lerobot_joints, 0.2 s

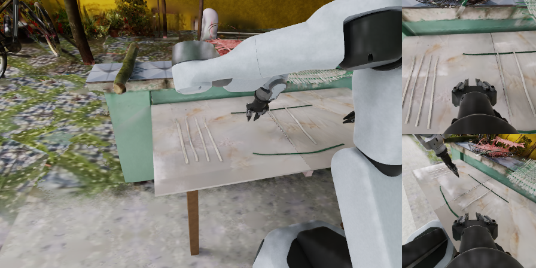R joints -105 42 34 138 16 -42 -25, 273 -151 118, 48 45 -76, 74 -67 7, 29. L joints 5 -33 59 -115 -116 18 -62, 437 183 62, 42 -3 -90, -6 -100 1, 27. Camera -363 597 655, 77 -18 -61, -23 -97 0
{"right_j1.pos": -105.1, "right_j2.pos": 42.0, "right_j3.pos": 34.0, "right_j4.pos": 138.5, "right_j5.pos": 15.7, "right_j6.pos": -41.8, "right_j7.pos": -24.7, "right_grip.pos": 32, "left_j1.pos": 5.0, "left_j2.pos": -33.1, "left_j3.pos": 59.2, "left_j4.pos": -115.4, "left_j5.pos": -115.7, "left_j6.pos": 18.3, "left_j7.pos": -62.2, "left_grip.pos": 31}

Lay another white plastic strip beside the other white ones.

{"right_j1.pos": -68.3, "right_j2.pos": 21.7, "right_j3.pos": -8.0, "right_j4.pos": 135.6, "right_j5.pos": 37.0, "right_j6.pos": -42.4, "right_j7.pos": -1.9, "right_grip.pos": 31, "left_j1.pos": 7.1, "left_j2.pos": -23.8, "left_j3.pos": 57.3, "left_j4.pos": -115.6, "left_j5.pos": -112.6, "left_j6.pos": 22.0, "left_j7.pos": -54.6, "left_grip.pos": 31}
